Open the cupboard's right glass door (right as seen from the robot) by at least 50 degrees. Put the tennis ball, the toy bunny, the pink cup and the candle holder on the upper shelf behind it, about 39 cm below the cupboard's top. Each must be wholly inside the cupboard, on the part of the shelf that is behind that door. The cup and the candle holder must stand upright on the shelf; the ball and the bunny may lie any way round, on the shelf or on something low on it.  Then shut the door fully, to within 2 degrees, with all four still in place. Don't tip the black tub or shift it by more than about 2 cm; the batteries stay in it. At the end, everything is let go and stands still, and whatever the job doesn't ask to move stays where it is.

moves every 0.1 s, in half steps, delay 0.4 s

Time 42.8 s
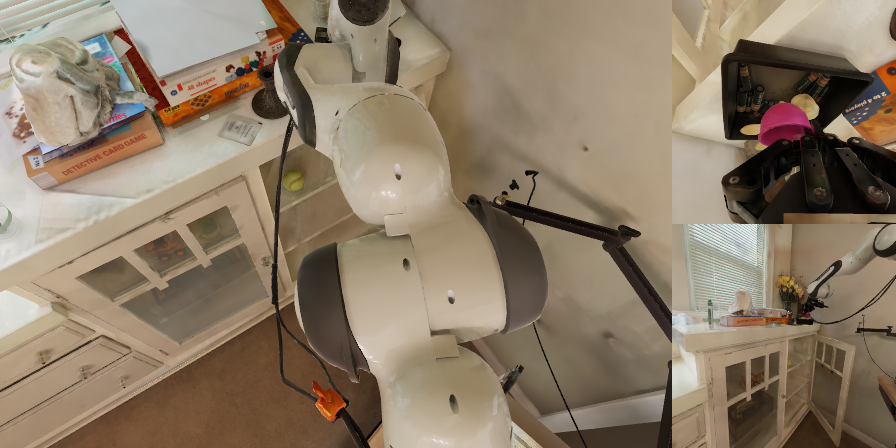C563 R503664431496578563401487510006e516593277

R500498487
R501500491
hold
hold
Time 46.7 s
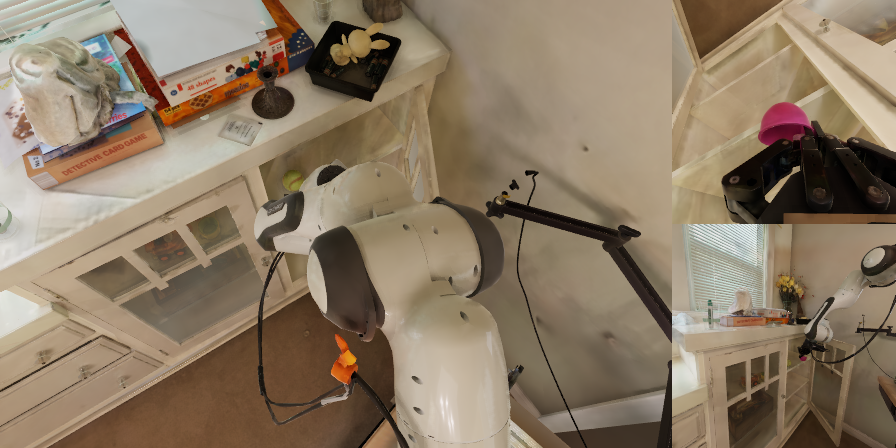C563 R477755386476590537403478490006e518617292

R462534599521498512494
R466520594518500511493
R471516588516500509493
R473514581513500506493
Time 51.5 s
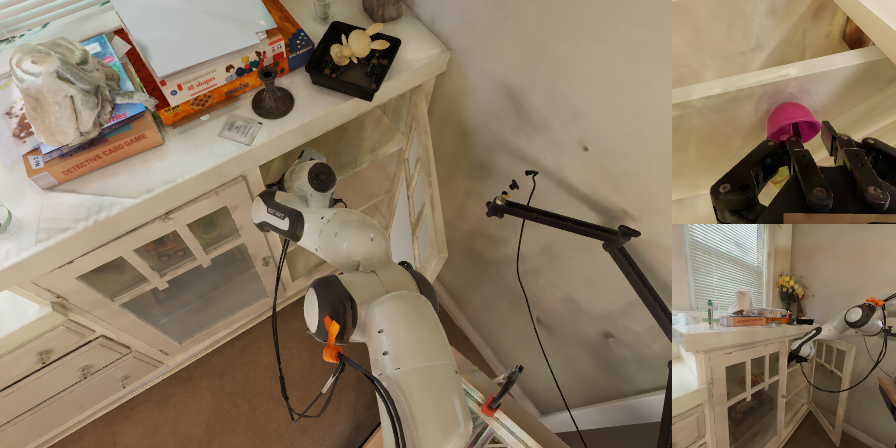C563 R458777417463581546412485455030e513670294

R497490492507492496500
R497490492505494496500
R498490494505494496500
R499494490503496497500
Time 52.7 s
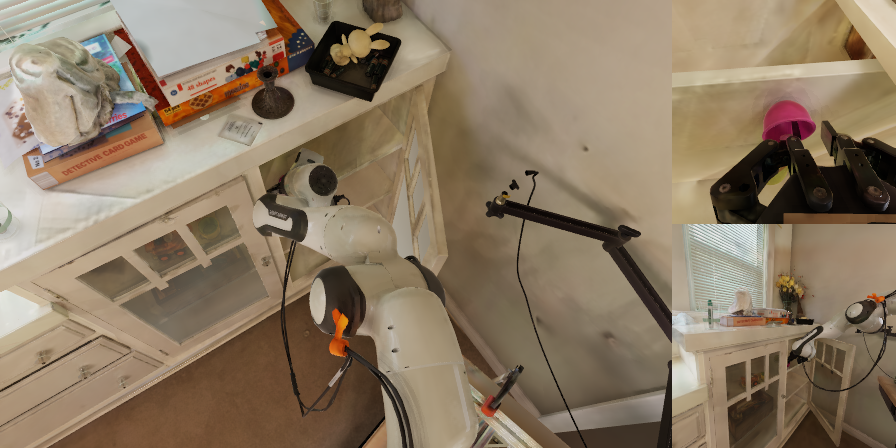C563 R458776415462580546416491447030e515666296

hold
R504500507
R510500509
R513498513
R513498514
R511496515
R507494515
R504494513
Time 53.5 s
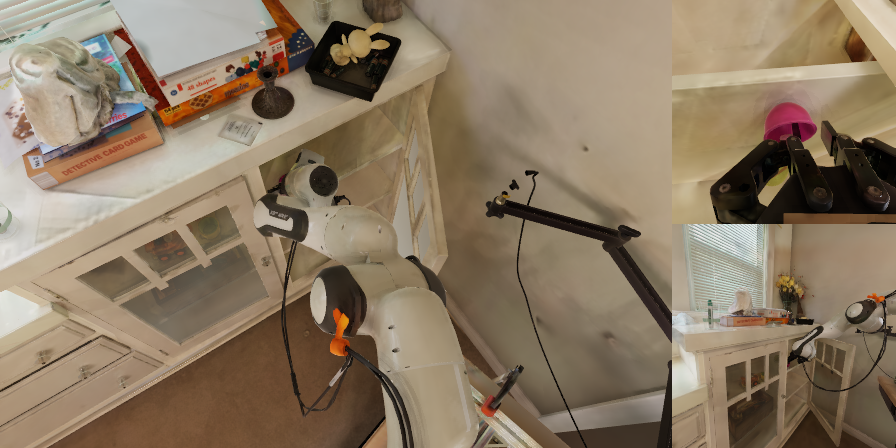C563 R459776416462580546416491447030e515666296

R502494512
R502496512
R503498509
R501500508
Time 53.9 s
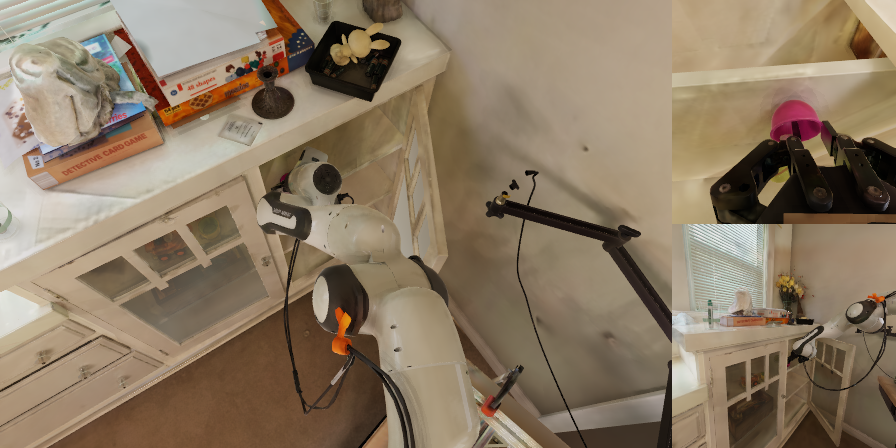C563 R461775418463580548415492448030e516666296

R499502504
R497504503
R496504501
R492504501
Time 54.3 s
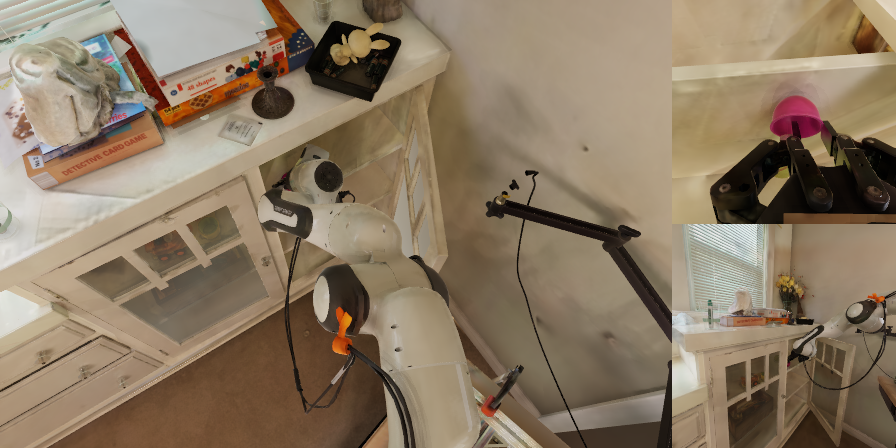C563 R462774419463580548415492448030e516666296

R489502499
R489502498
R487504494
R487506494
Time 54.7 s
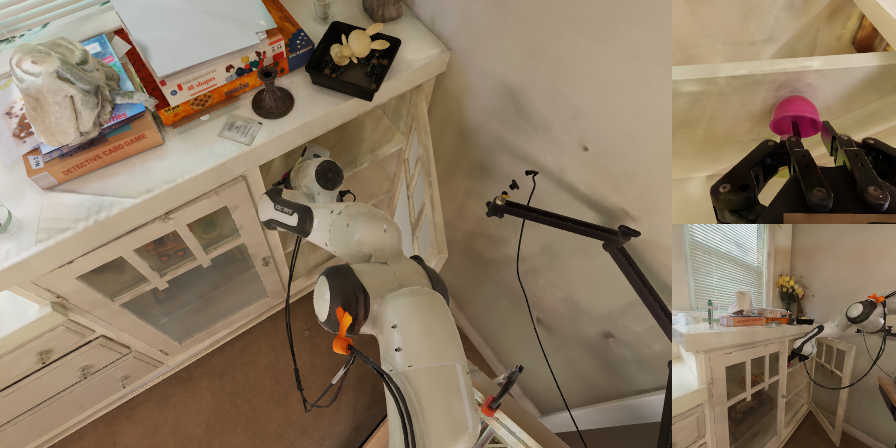C563 R462773419463580547416491447030e516666296

R490506495
R492506494
R494506496
R494506496
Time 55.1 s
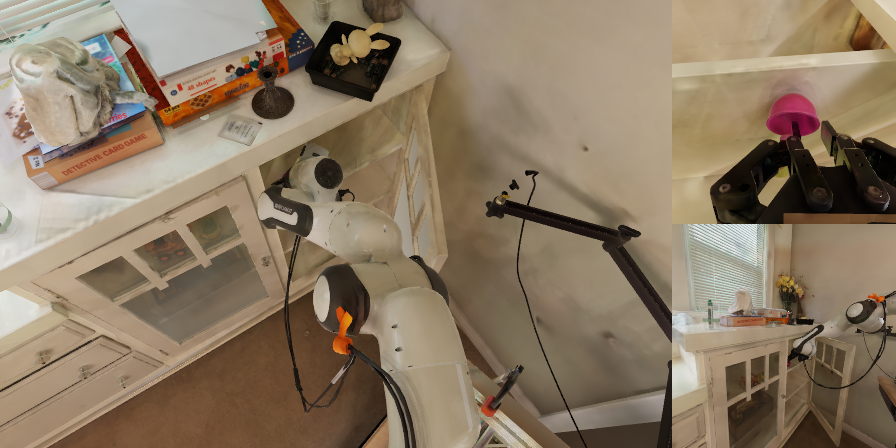C563 R461773419462580546416491447030e516666296

R494506496
R494506496
R497506497
R499504498
hold
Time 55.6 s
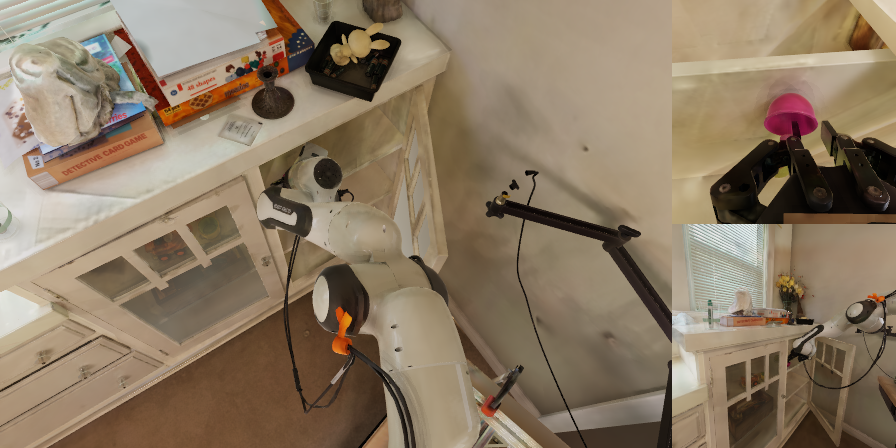C563 R460773419462580546416491447030e516666296

hold
hold
hold
hold
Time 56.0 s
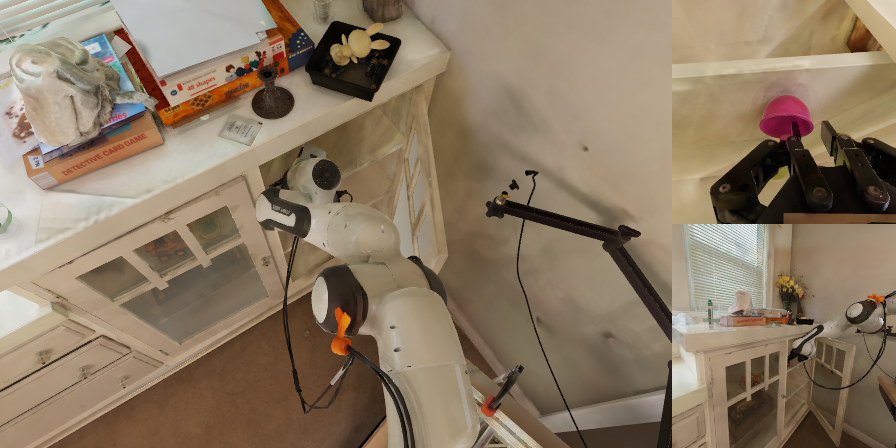C563 R459774418462580546416491446030e515666296

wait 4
R505486496504500505500
R511474488509500508500
R518462477512500511500
R522454465513496513500
R528444451508494510500
R531436441505492509500
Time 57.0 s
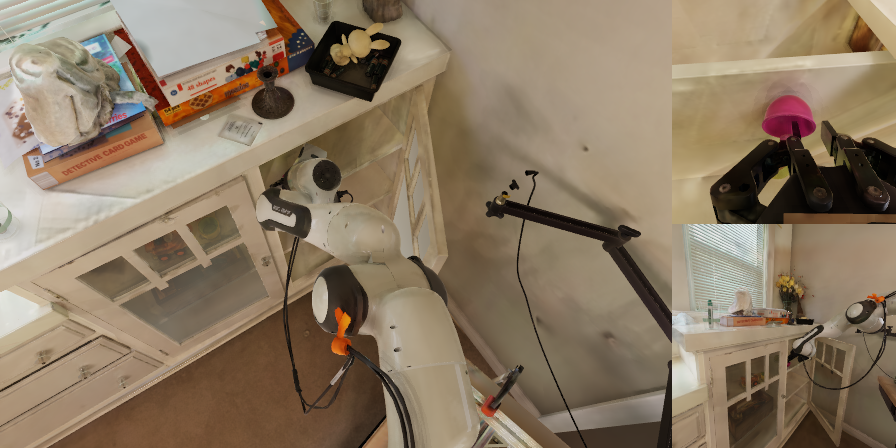C563 R460773419462579548415491448030e517665296

R540434425495492504500
R546434411487490500500
R555432395479492494500
R564430383474494492500
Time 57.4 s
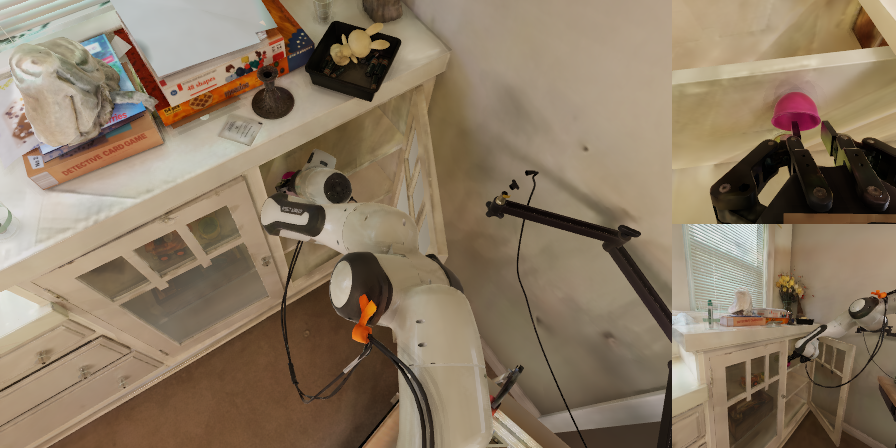C563 R465769416459573554414489450030e525660298

R573422374469500489500
R582414369465504489500
R579390378465512491500
R573368391466518494500
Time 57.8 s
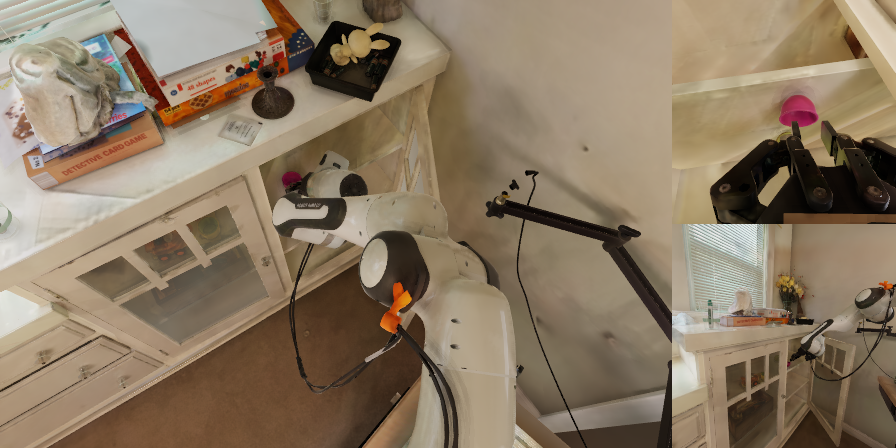C563 R473763408458576550414486450030e534646299

R558344415472524499511
R545330432477528501511
R535326446482532502516
R530328452484534503507
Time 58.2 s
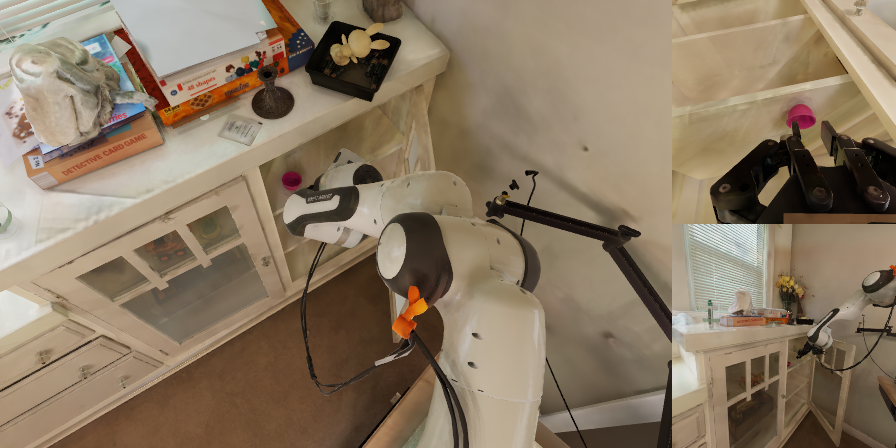C563 R484751398464583542411482459030e537625295

R526330457486534503513
R522332459486534503507
R523334461487534504513
R521336463487536506507
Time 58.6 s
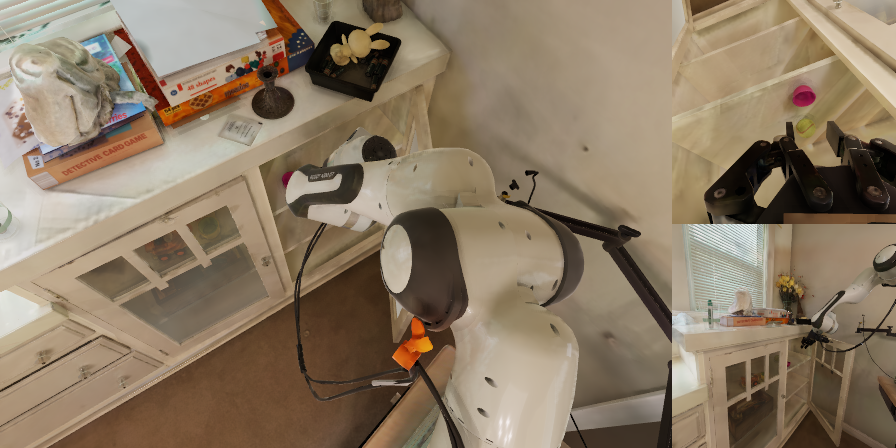C563 R490727396469585543405477477048e535603286

R522340465487536506512
R523346469488538508506
R525360481488538508510
R528374497489540510505
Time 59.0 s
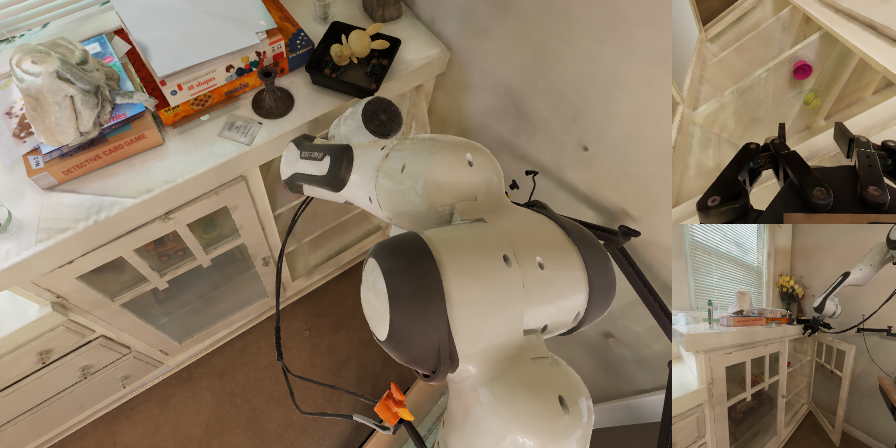C563 R493701397475586545404474496062e529588273

R531396523489542512508
R531416547490544514500
R531442572492546513500
R530460587492546515500
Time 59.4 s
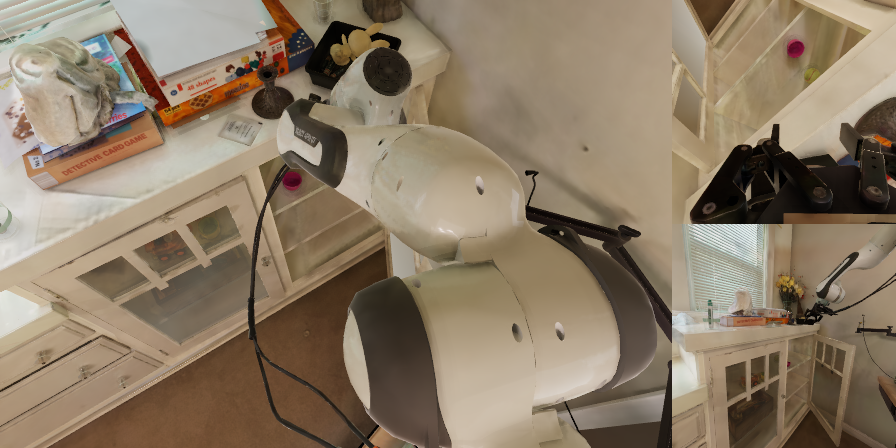C563 R498677398480585548407468518073e526579262

R527482605495546516500
R527498617495546516500
R526508620495542516500
R524510621495540516500
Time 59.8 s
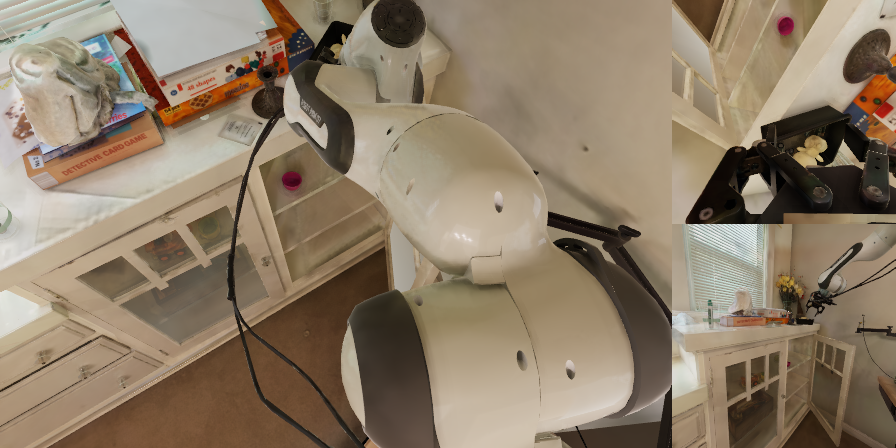C563 R504662407485584551418460542077e526579262

R520508616496538514500
R519504612496536514500
R513504595498530511500
R511506581497524510500
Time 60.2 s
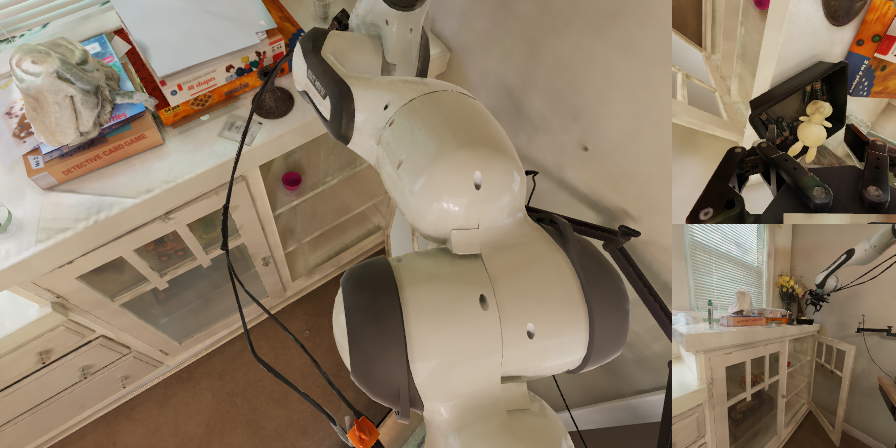C563 R509659422489583555436452560077e524586271

R506510555497514505500
R501512534497506503500
R498514518
R498514507
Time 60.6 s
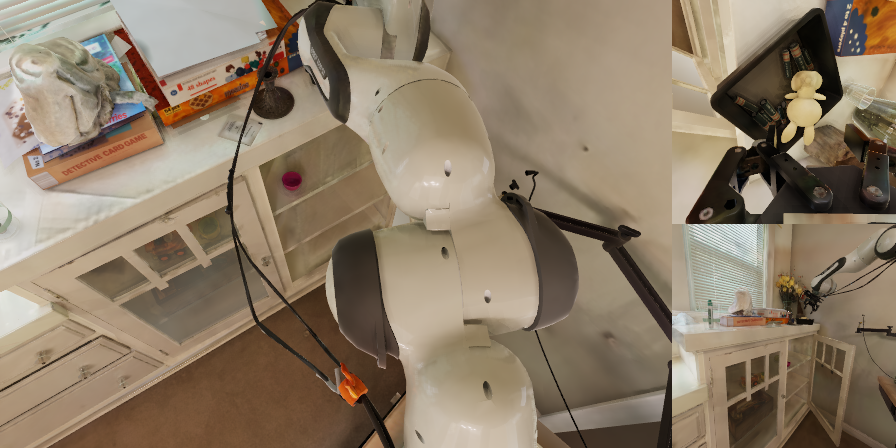C563 R513658436493582557451448570077e523596280

R499514503494498500500
R500514500494498500500
R502512499
R503510501
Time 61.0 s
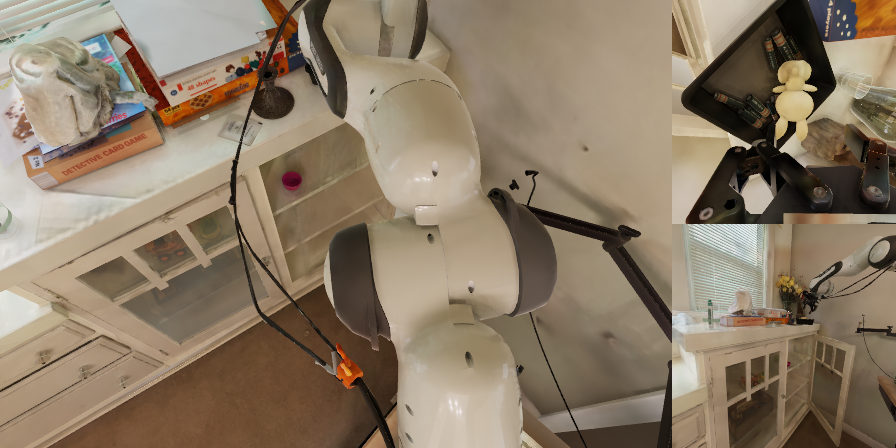C563 R513658440494581558454446571077e522601284

R503506501
hold
hold
hold
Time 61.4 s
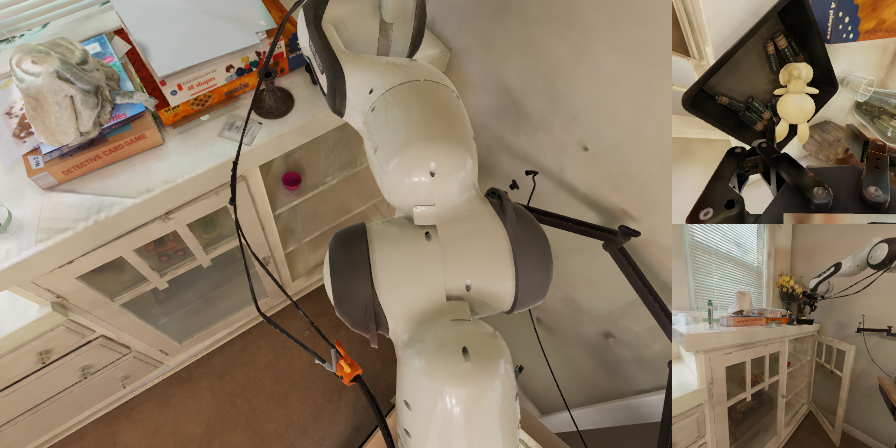C563 R513659440494583556454448572077e522602285

hold
R497500497
hold
hold
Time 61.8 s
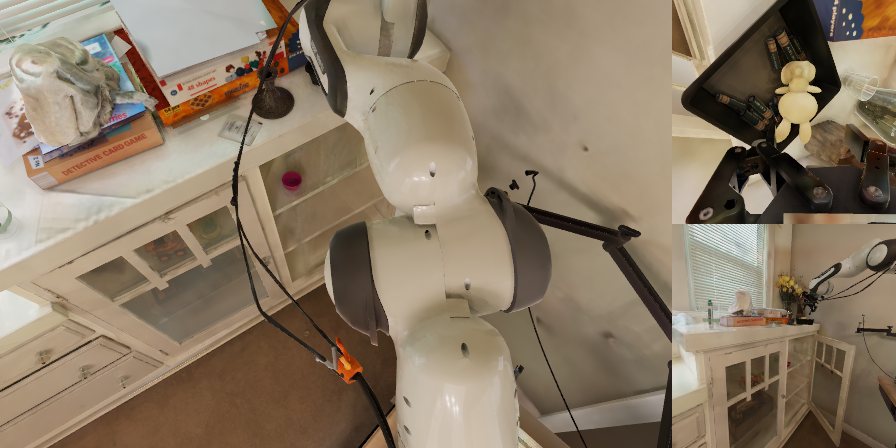C563 R513660440494583556454448572076e523602285

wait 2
R499522509499500498500
R496546518499502496500
R494566532498502494500
R491578543498502494500
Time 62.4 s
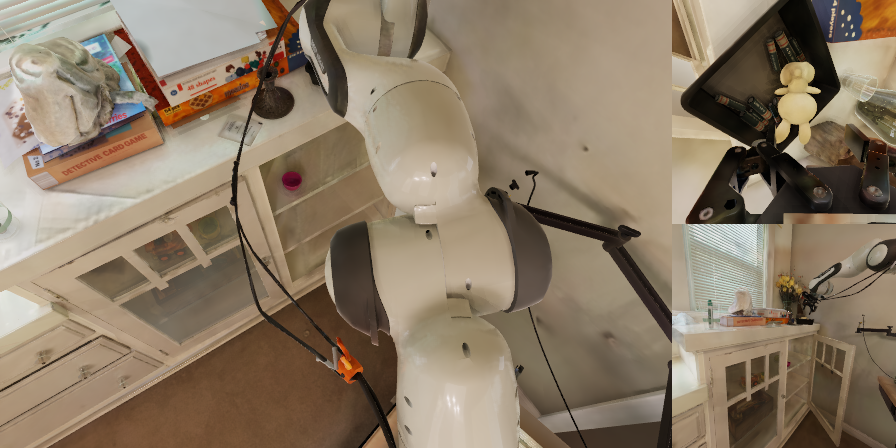C563 R513660440494583556454448572076e523603286

R493572547500502494500
R495562548501504496500
R501548546503504495500
R502538544503504497500
R503522535503506497500
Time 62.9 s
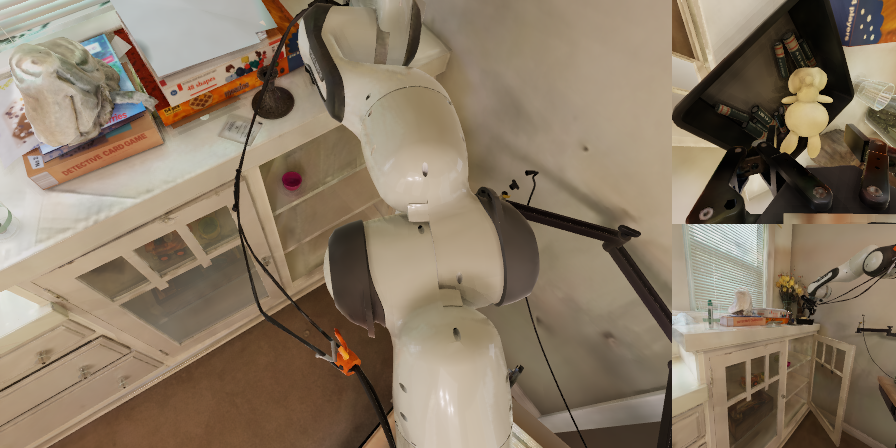C563 R512670443494584554453450573076e522609289

R502510525503506497500
R501500516501506497460
R500494513501506497460
R501494510501506497460
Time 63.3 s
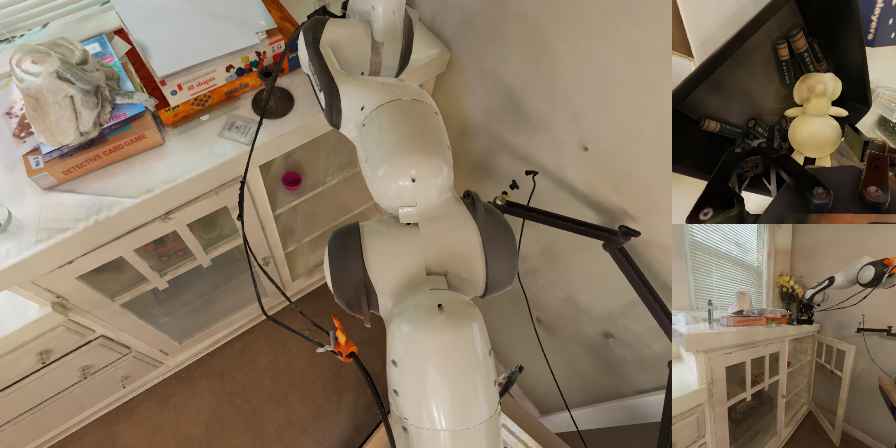C563 R511678448495584553452451573076e522618293

R503498508501506497460
R504502505501504497460
R501502504501502497460
R501478497501502497460
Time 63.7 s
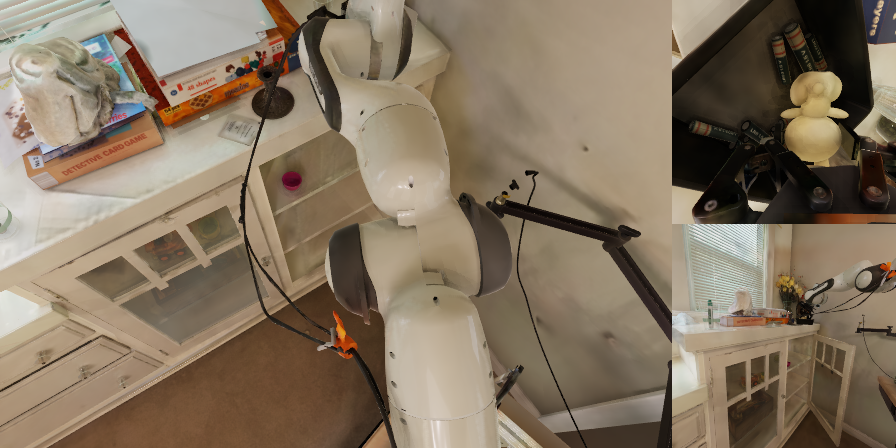C563 R511678449495584554452451573059e522622295

R501454491
R501428485
R501408478
R504408473
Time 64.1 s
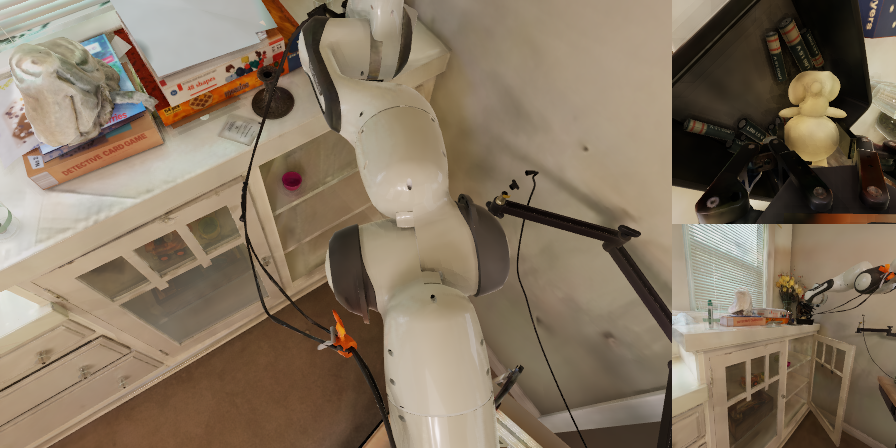C563 R512677450496584554453450573059e522623295

R503414472
R502444476
R501472478
R501490483
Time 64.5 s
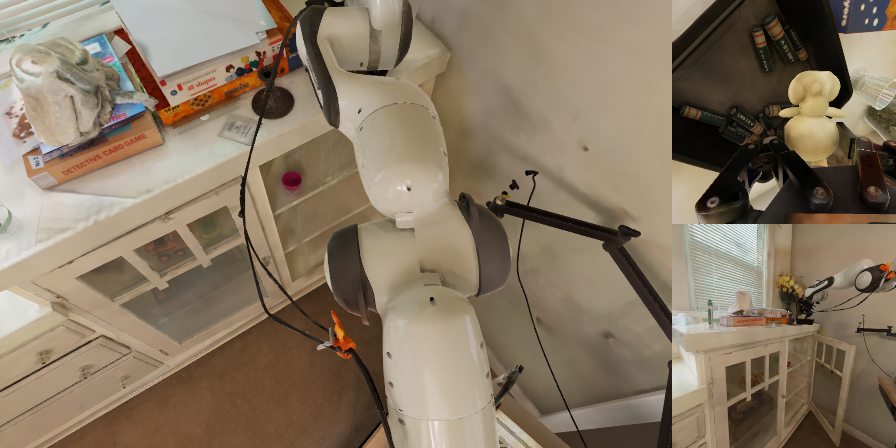C563 R512667450497583556453449573059e522620294

R501500485
R501500485
R501500485
R501500485
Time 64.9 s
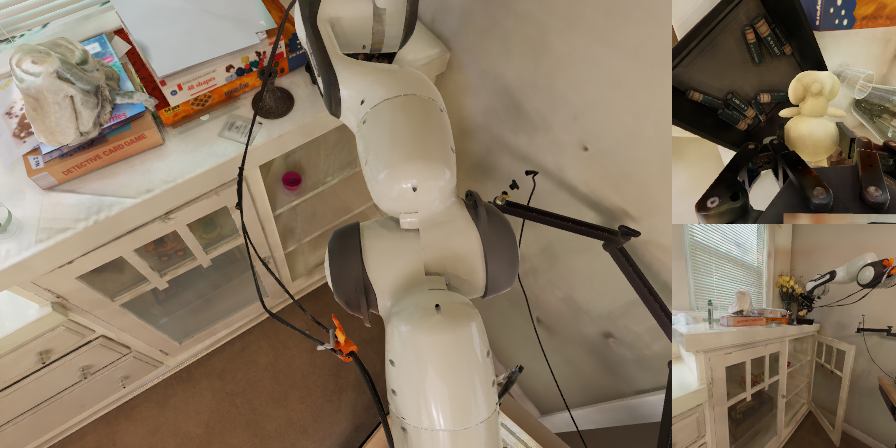C563 R512660449497583556454449573059e522617293

R502500487
R502504489
R503508490
R502510493
R499508498
R499504503
